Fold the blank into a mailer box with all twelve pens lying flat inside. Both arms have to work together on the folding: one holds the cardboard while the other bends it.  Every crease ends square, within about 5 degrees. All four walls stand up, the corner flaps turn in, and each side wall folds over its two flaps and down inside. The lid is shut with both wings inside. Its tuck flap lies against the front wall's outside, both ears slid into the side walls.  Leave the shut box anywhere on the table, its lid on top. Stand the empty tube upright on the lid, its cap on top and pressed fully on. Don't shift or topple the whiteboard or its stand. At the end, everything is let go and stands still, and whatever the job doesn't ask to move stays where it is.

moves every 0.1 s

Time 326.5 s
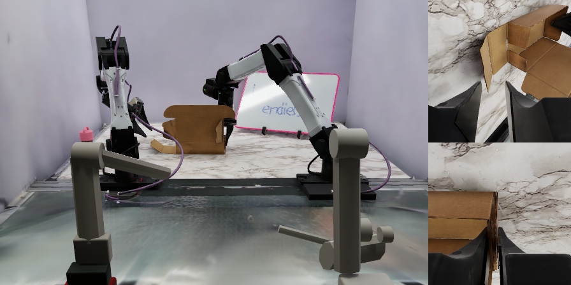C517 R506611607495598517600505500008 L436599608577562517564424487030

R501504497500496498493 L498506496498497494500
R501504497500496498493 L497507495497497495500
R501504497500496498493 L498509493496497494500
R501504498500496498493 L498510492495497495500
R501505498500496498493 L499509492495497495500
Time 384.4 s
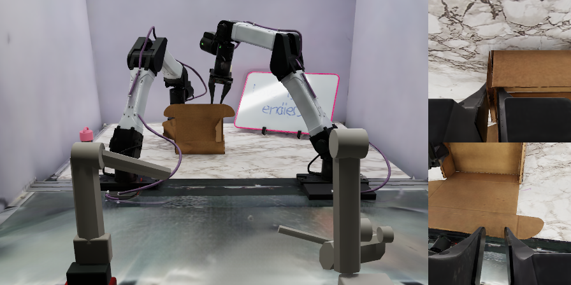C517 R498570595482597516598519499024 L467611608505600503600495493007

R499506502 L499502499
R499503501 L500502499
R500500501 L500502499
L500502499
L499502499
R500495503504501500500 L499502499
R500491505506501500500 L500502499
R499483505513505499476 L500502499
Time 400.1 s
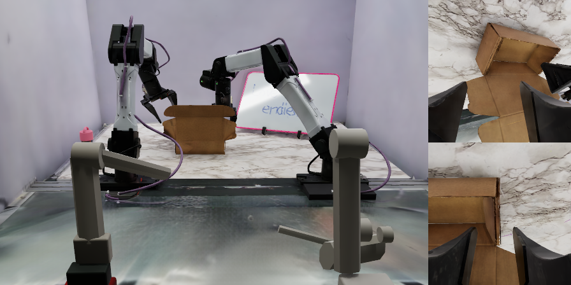C517 R504602607499599514600501499046 L456585610538591518585458532068

R499511503
R500516503
R499516503
R498512505
R497509505
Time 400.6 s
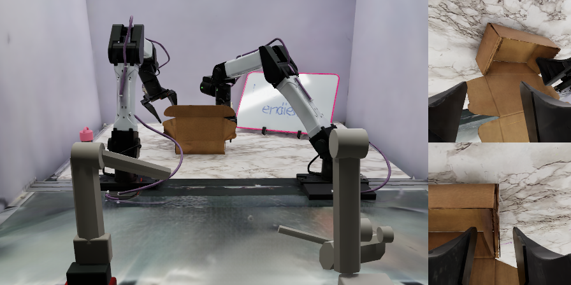C517 R505608606499599513600501499046 L456585610538591518585458532068

R498506505
R498506504502500501494
R499506504501500501494
R500508503501500500495
R500506503
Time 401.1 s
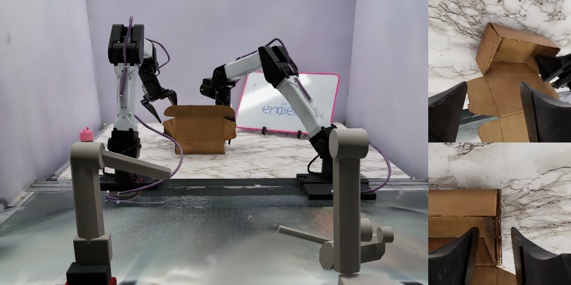C517 R504610607498599515600502499041 L456585610538591518585458532068

R501506502500500500488
R502505502500500500488
R503505502500500500479
R503504502500500499487
R502502502500499500491
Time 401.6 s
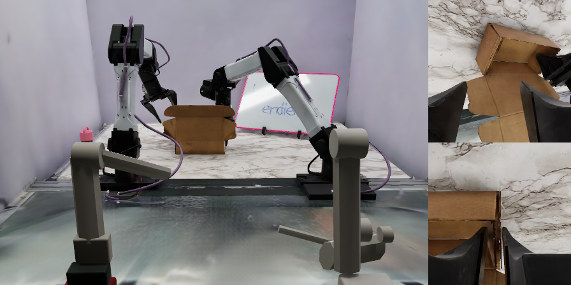C517 R504612607498599514600502499018 L456585610538591518585458532068

R501501502
R502501502
R501501502
R501501501
hold
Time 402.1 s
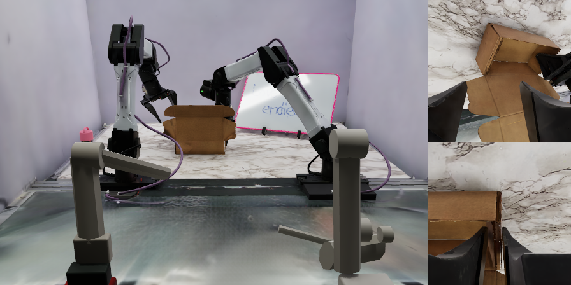C517 R504612607498599515600502499018 L456585610538591518585458532068

hold
hold
hold
hold
hold
hold
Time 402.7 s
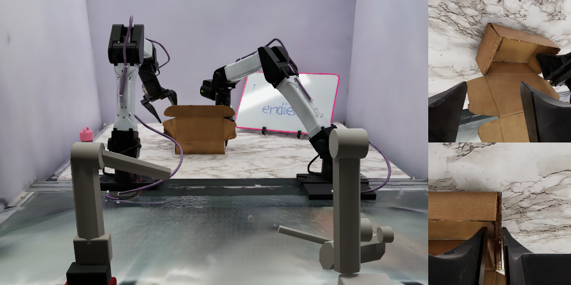C517 R504612607498599515600502500018 L456585610538591518585458532068

R500500500500501500483
R500501500500501500483
R500501500500501500489
R500501500500501500493
R500501500500501500493
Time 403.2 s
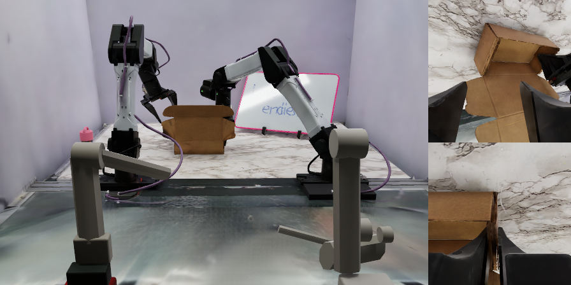C517 R504612607498599515600502500008 L456585610538591518585458532068

R500501500500501500493
R500502500
R500504500
R500504500
R500504500
R500504500
R500504500
R500504500
R500504500
R500504500
R500504500
R500504500
R500504500
R500504500
R500504500
R500504500
R500504500 L501498492496496498500
R500504500 L501495484491492496500
R500504500 L502493477486488494500
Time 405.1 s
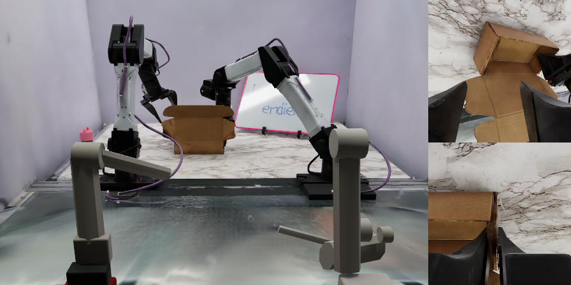C517 R504612607498599515600502500008 L456585609538591517584458535068

R500504500 L503490470482486493500
R500504500 L503488467481485492500
R500504500 L504486464480485492500
R500504500 L505485463480484491500
R500504500 L505485462480484491500
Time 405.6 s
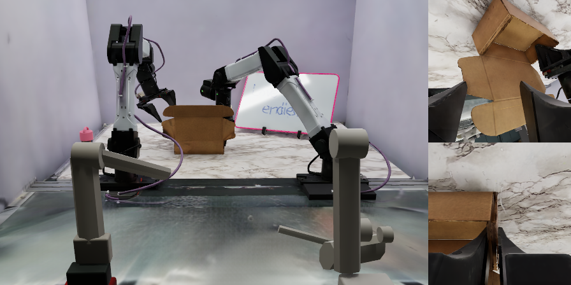C517 R504612607498599515600502500008 L456583602541591507574462556068

R500504500 L505488468484488493500
R500504500 L505491476489492494500
R500504500 L504493483493496496500
R500504500 L504495486495497496500
R500504500 L506502487496498497500
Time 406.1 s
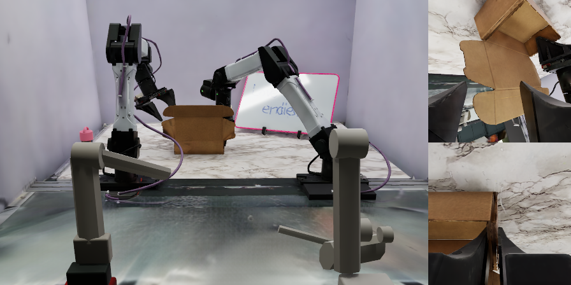C517 R504612607498599515600502500008 L456582598544590502568465564068

R500504500 L510510487496498497500
R500503500 L512516490497499497500
R500504500 L514520495
R500504500 L513512507504505498500
R500504500 L511505515508511499500
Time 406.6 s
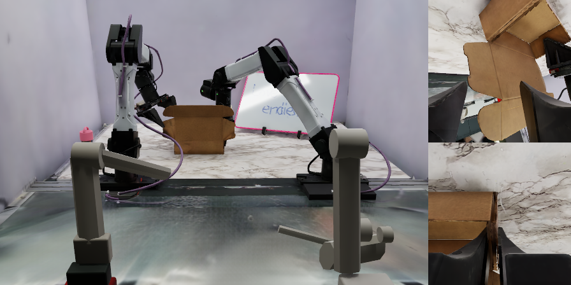C517 R504612607498599515600502500008 L458587595545589498567467566068

R500503500 L510499517511516502500
R500504500 L509499517514520504500
R500504500 L509501512514522507500
R500504500 L508503509514522510500
R500504500 L506504509514521513500
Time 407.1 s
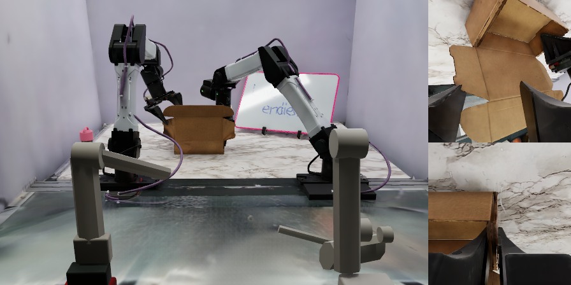C517 R504612607498599515600502500008 L463585599541591502580463546068

R500504500 L505505509515520515500
R500504500 L504505509515519517500
R500504500 L503503509516518517500
R500504500 L501501511517518518500
R500503500 L499499512517518518500
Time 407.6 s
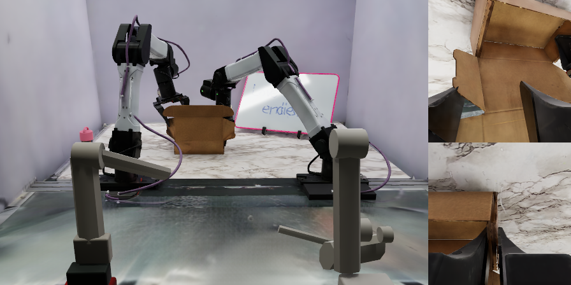C517 R504612607498599515600502500008 L467587599526596506593473523068

R500503500 L497498512517519518500
R500504500 L495498513517519518500
R500504500 L494498513516519519500
R500503500 L493499513516519519500
R500503500 L493499511512514515500
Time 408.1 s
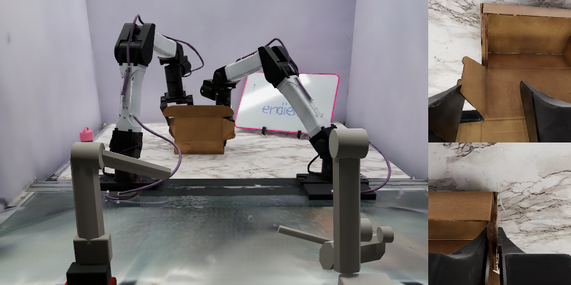C517 R504612607498599515600502500008 L469588600511598516599489500068

R500503500 L493498509509509510500
R500503500 L493498506506505506500
R500504500 L495498505505503504500
R500503500 L496498504505503503500
R500503500 L497498503504502503500
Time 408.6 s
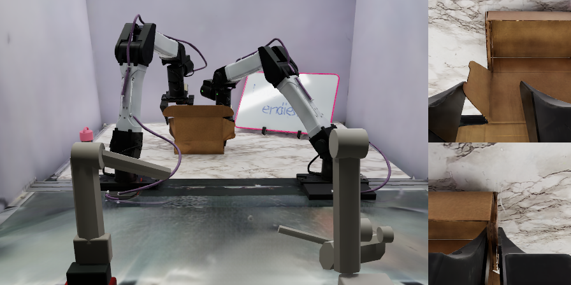C517 R504612607498599515600502500008 L468588601507598520600494495068

R500503500 L497498503504502502500
R500503500 L499498502503502502500
R500503500
R500503500
R500503500
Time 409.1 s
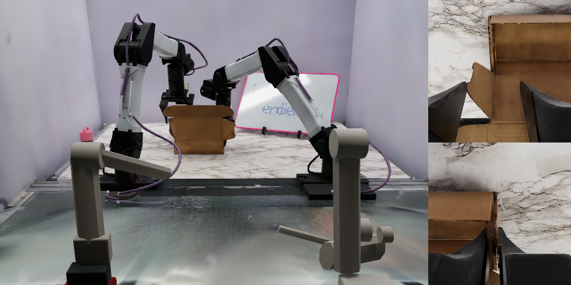C517 R504612607498599515600502500008 L468587602505597523600497493068

R500503500
R500503500
R500503500 L500501499499499499460
R500503500 L500501499499499499460
R500503500 L500501499499499499460
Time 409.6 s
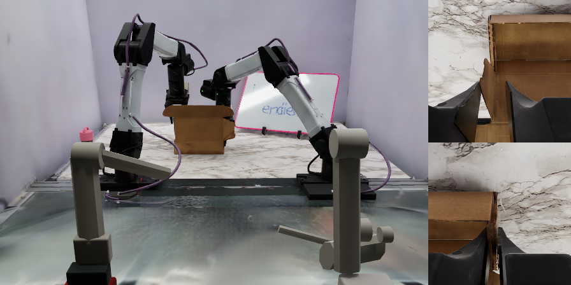C517 R504612607498599515600502500008 L468587601505597523600497493028

R500503500 L500501499499499499470
R500503500 L500500500499499499474
R500503500 L500500500499499499489
R500503500
R500503500
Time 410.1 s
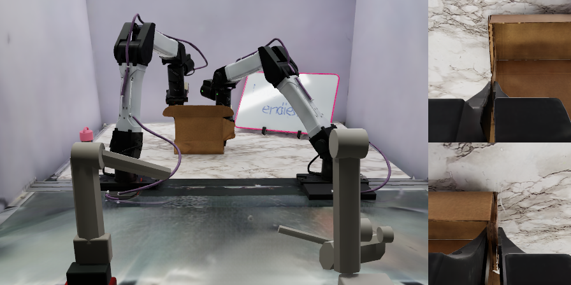C517 R504612607498599515600502500008 L468587601505597523600497493001

R500503500
R500503500
R500503500
R500503500
R500503500
R500503500
R500503500
R500503500
R500503500
R500503500
R500503500
R500503500
R500503500
R500503500
R500503500 L500501500500500500517
R500503500 L500501500500500500517
R500503500 L500501500500500501515
R500503500
R500503500
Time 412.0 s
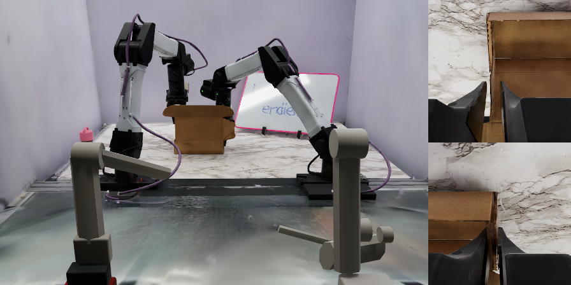C517 R504612607498599515600502500008 L468587601506598521600496493017

R500503500
R500503500
R500503500 L500490499501500500509
R500503500 L499479497501500500509
R500503500 L499468494501500500507
R500503500 L498463491
R500503500 L491469488500494495540
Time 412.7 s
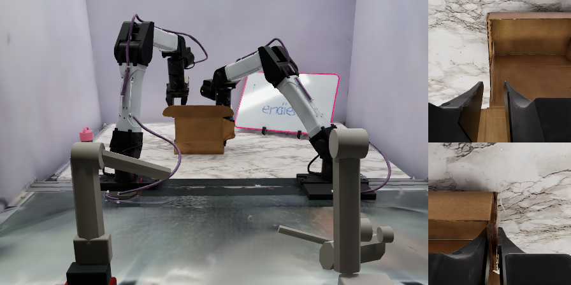C517 R504612607498599515600502500008 L468581602506597523600495493031

R500503500 L485476486500489490540
R500503500 L481480485501484485536
R500503500 L478482486502481482509
R500503500 L482486485502480480505
R500503500 L487489488502481479500
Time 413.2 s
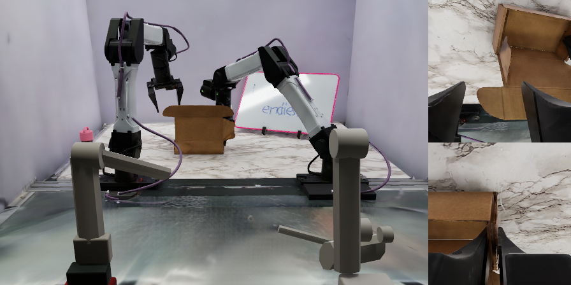C517 R504612607498599515600502500008 L459574598515595526597481515072

R500503500 L494492490500481480500
R500503500 L498493491498481481500
R500503500 L502496489495480482500
R500503500 L504498486492479483500
R500503500 L505499484490479484500
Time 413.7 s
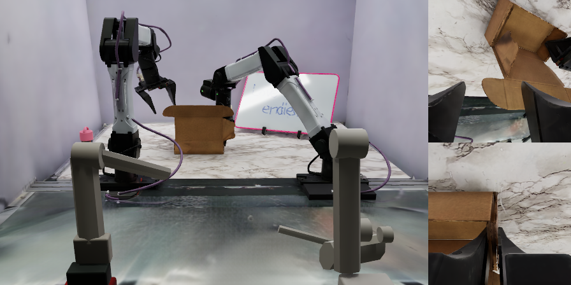C517 R504612607498599515600502500008 L455573596526593526585465540072

R500503500 L505499482489479484500
R500503500 L505500479488478484500
R500503500 L505500476487478484500
R500503500 L505498481490484488500
R500503500 L506497486494491491500
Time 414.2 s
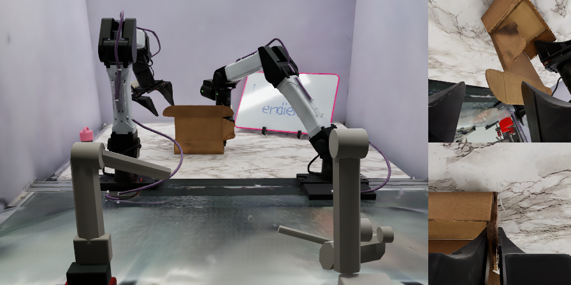C517 R504612607498599515600502500008 L454574592533592521567461563072

R500503500 L513500491497496494500
R500503500 L519504492498498496500
R500503500 L525508493499499497500
R500503500 L529509495
R500503500 L519503505503504499500
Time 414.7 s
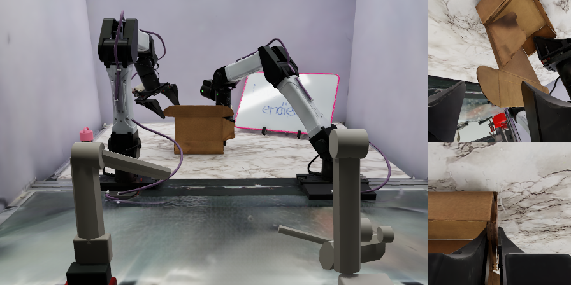C517 R504612607498599515600502500008 L460576590535592518564462567072

R500503500 L508497513506508500500
R500503500 L501494514506507500500
R500503500 L500494513508512503490
R500503500 L501496508509517506490
R500503500 L502496506511521509487
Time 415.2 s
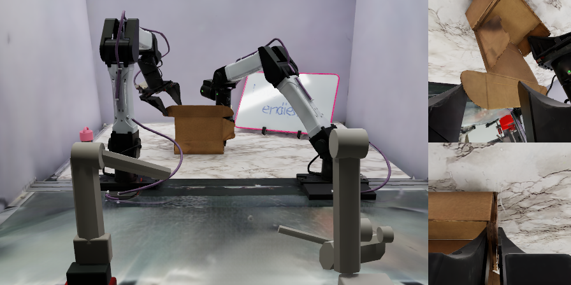C517 R504612607498599515600502500008 L461574594535591521571460558062

R500503500 L503497504513523511494
R500503500 L505499502513523514495
R500503500 L505499502513523516500
R500503500 L504497505515522517500
R500503500 L504495507516521518500
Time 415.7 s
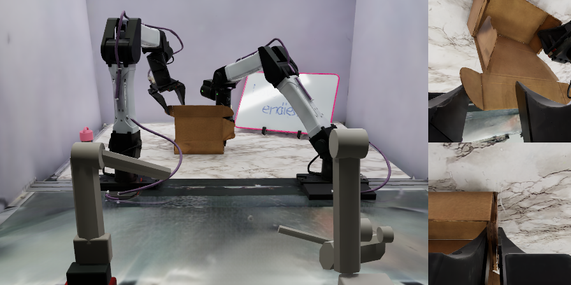C517 R504612607498599515600502500008 L466574594527594523588466534057

R500503500 L501496508516520518500
R500503500 L499495509517519519500
R500503500 L496493510517519519500
R500503500 L494491511517520519500
R500503500 L492490510516520519500
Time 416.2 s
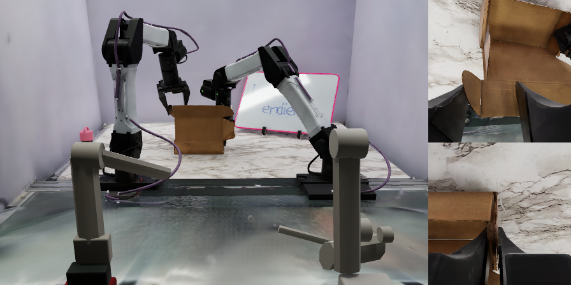C517 R504612607498599515600502499008 L468576594513595530598483509057

R500503500 L491489509516520519500
R500503500 L492488508514515514500
R500503500 L493489507511510509500
R500503500 L494492505508506505500
R500503500 L496494504506504504500
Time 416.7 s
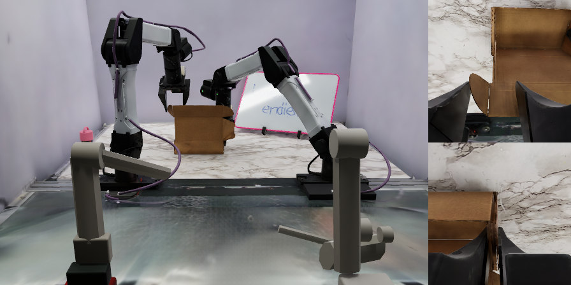C517 R504612607498599515600502499008 L467574594506593536600495495057

R500503500 L497495503505503503500
R500503500 L498495503505502502500
R500503500 L499496502504502501500
R500503500 L500497501503501500500
R500503500
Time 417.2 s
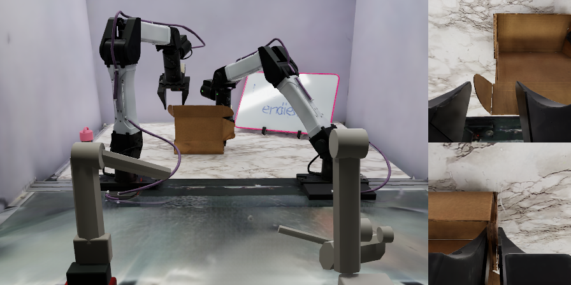C517 R504612607498599515600502499008 L466572595505591541600497493057

R500503500 L500503499
R500503500 L500503499
R500503500 L500502499
R500503500
R500503500
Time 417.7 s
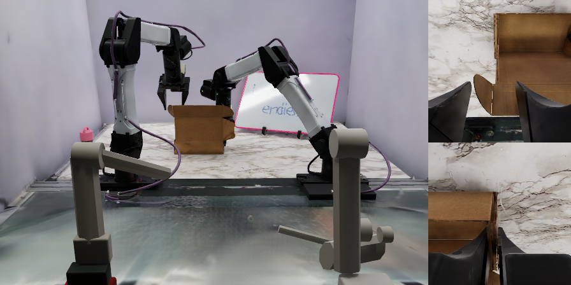C517 R504612607498599515600502499008 L466573595505591541600497493057

R500503500 L500501499499500500460
R500503500 L501501500500500500460
R500503500 L500501500500500500460
R500503500 L500501499499500500482
R500503500 L500501499499500500488
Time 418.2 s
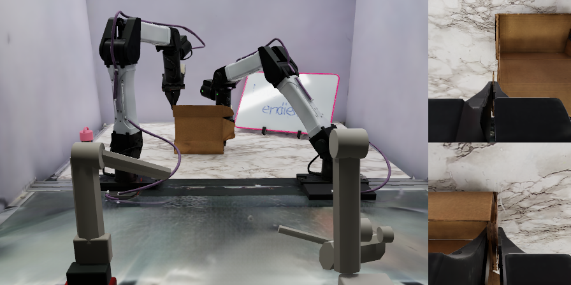C517 R504612607498599515600502499008 L466573595504591541600499492001

R500503500
R500503500 L502501499
R500503500 L502501499
R500503500 L502501499
R500503500 L502501499
R500503500
R500503500
R500503500
R500503500
R500503500
R500503500
R500503500
R500503500
R500503500
R500503500
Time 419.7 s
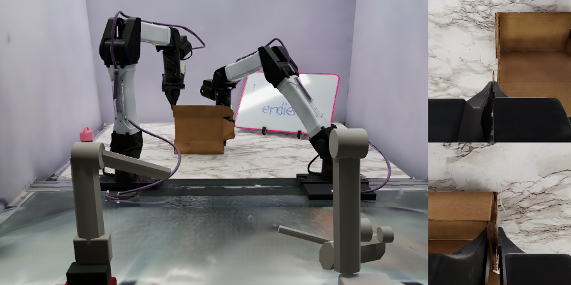C517 R504612607498599515600502499008 L466573595504591540600498493001

R500503500
R500503500
R500503500 L501500501501500500519
R500503500 L501500501501500500519
R500503500 L500500501501500500517
R500503500 L498498502
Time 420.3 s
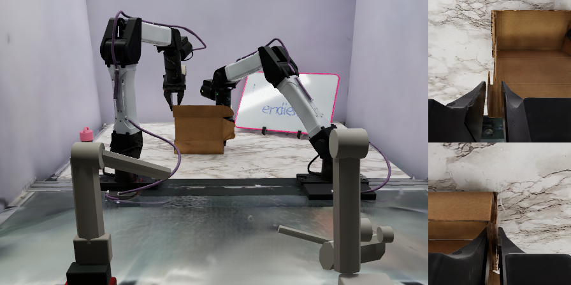C517 R504612607498599515600502499008 L467574595506592539600497493019

R500503500 L496497502
R500503500 L496497502
R500503500 L497497502
R500503500 L496486504508501501506
R500503500 L496475506513501501506
R500503500 L496462503521501501500
R500503500 L497454498526501501500
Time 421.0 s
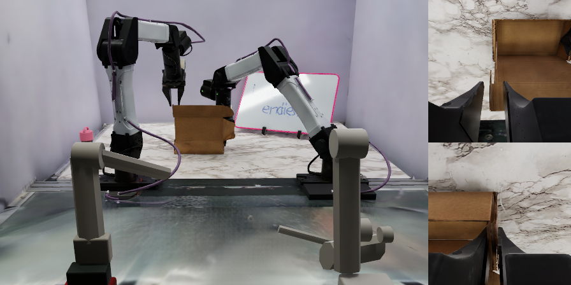C517 R504612607498599515600502499008 L467567595507587549600497492025

R500503500 L483469497518501504540
R500503500 L467486500508500506540
R500503500 L455504505498500509532
R500503500 L448516503493500511506
R500503500 L451517497490503510500
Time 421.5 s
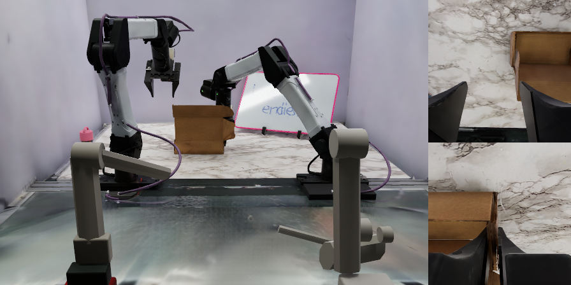C517 R504612607498599515600502499008 L455561595501581558600503494067

R500503500 L455517492489505509500
R500503500 L455516488488506507500
R500503500 L455516484487506506500
R500503500 L456516481486507505500
R500503500 L458515478487507503500
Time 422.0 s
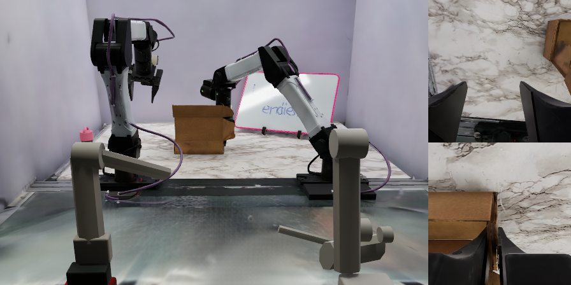C517 R504612607498599515600502499008 L437565593494587550599510493068

R500503500 L460515476487508502500
R500503500 L461515474487508501500
R500503500 L463513471488508500500
R500503500 L464512469489508499500
R500503500 L466512467489508498500
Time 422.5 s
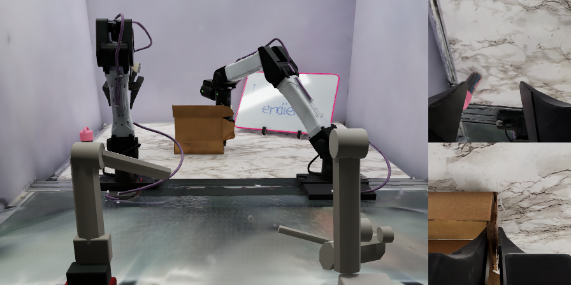C517 R504612607498599515600502499008 L419570586493592539599512491068

R500503500 L468511464490509496500
R500503500 L471510463491509495500
R500503500 L473510461492509494500
R500503500 L477510459493509493500
R500503500 L481509460495510492500
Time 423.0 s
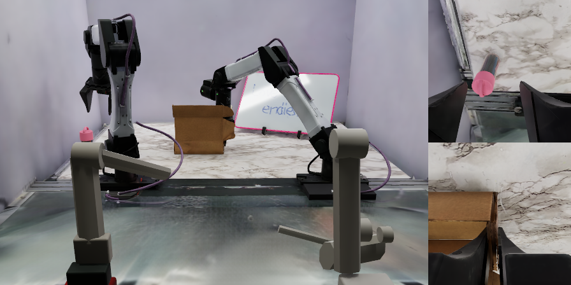C517 R504612607498599515600502499008 L404573574496595531599509488068

R500503500 L486509463496510492500
R500503500 L492507469497509492500
R500503500 L498507475498509492500
R500503500 L502506478499508492500
R500503500 L504506480500507492500
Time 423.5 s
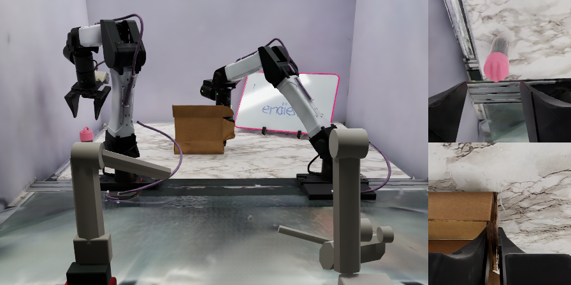C517 R504612607498599515600502499008 L397574565501596529599504483068

R500503500 L505505483500505493500
R500503500 L506503486501505493500
R500503500 L507503487501504493500
R500503500 L507503487500504493500
R500503500 L507504487500503493500
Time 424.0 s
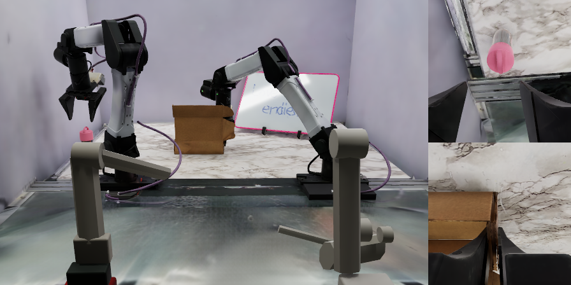C517 R504612607498599515600503499008 L394575560503596529598503481068

R500503500 L508504489500503493500
R500503500 L509503491500503494500
R500503500 L511503494500503494500
R500503500 L512503495500503494500
R500503500 L512503496500502494500
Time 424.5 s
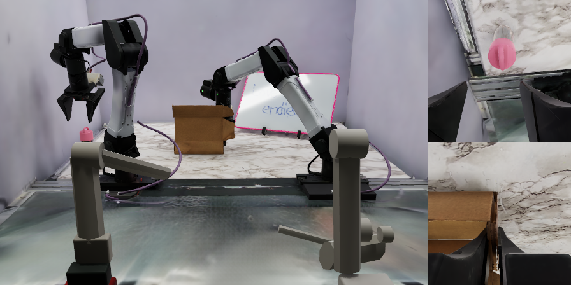C517 R504612607498599515600503499008 L394575559504596529598502480068

R500503500 L512503496500501494500
R500503500 L510502496500501495500
R500503500 L507501497501500496500
R500503500 L504500498
R500503500
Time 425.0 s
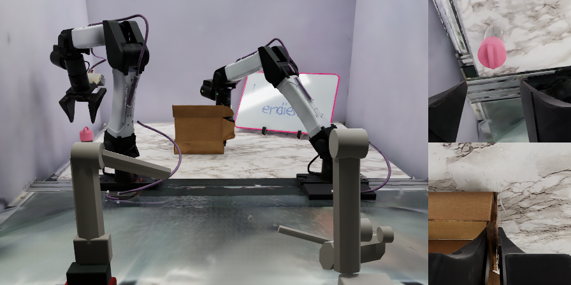C517 R504612607498599515600503499008 L396576558509595530598497479068

R500503500
R500503500
R500503500
R500503500
R500503500 L498510505
R500503500 L497519508
R500503500 L497519509
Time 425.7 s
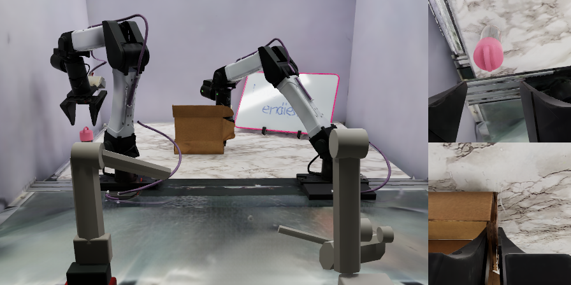C517 R504612607498599515600503499008 L397579557511595529598495479068

R500503500 L495519512
R500503500 L494516514
R500503500 L494517514
R500503500 L494516512
R500503500 L494512511
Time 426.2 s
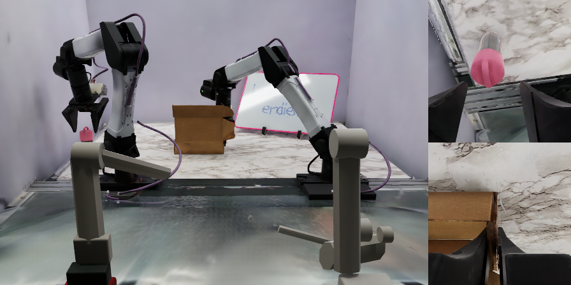C517 R504612607498599515600503499008 L397584559511595529598496478068

R500503500 L494510510
R500503500 L495509509
R500503500 L495511509
R500503500 L496512508
R500503500 L496511508
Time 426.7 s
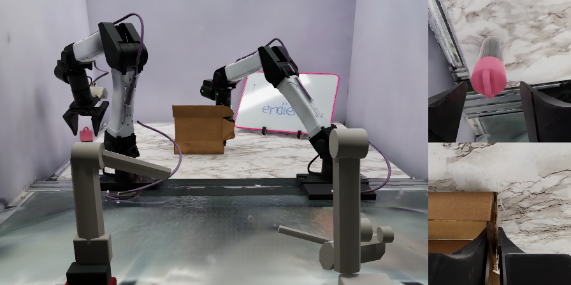C517 R504612607498599515600503499008 L397588560511595530598496478068

R500503500 L496508508
R500503500 L496505507
R500503500 L496504506
R500503500 L496503505
R500503500 L496503504
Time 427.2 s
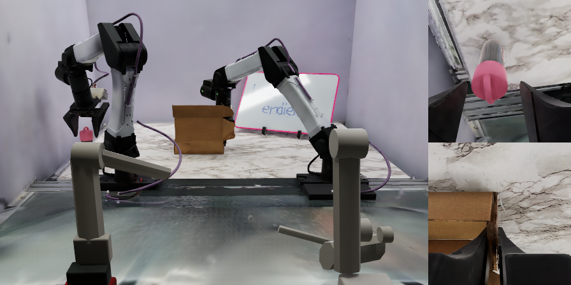C517 R504612607498599515600503499008 L397589561510595531598496479068

R500503500 L496503504
R500503500 L497503503
R500503500 L497501502
R500503500 L497500501
R500503500
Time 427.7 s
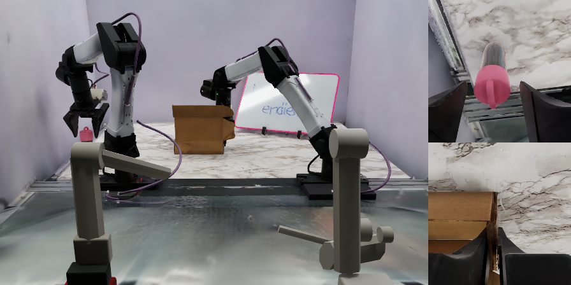C517 R504612607498599515600503499008 L396589562509595530598497479068

R500503500
R500503500
R500503500
R500503500
R500503500 L500499500500501500460
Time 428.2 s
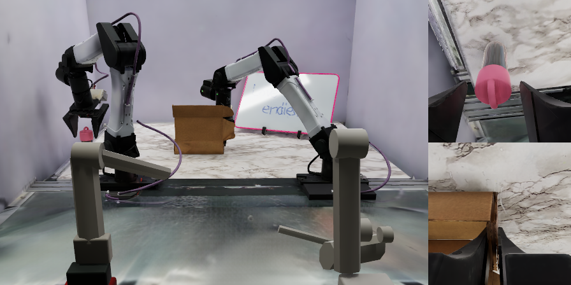C517 R504612607498599515600503499008 L396589562509595530598497480063

R500503500 L500499500500501500460
R500503500 L500499500500501500460
R500503500 L500499500500501500460
R500503500 L500499500500501500460
R500503500 L500499500500500500460
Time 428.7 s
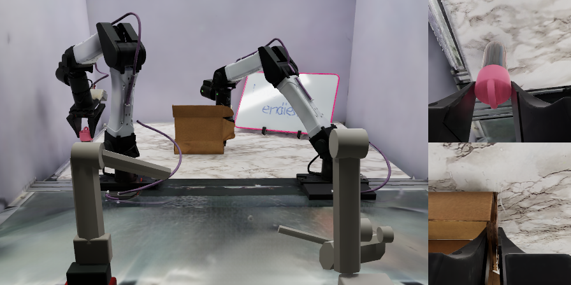C517 R504612607498599515600503499008 L396589562509595530598497480043

R500503500
R500503500
R500503500
R500503500
R500503500
R500503500
R500503500
R500503500
R500503500
R500503500
R500503500
R500503500
R500503500
R500503500
R500503500
R500503500500499499514 L500495500
R500503500500499499514 L500491500
